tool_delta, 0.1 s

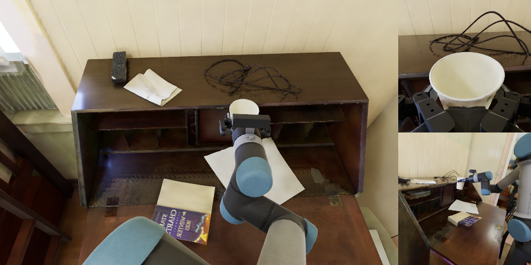R 136 606 506, 5 38 92, 100 0 -6, 80. Camera 877, 0 80 59, 100 0 0

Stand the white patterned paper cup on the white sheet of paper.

R406553525493500503500
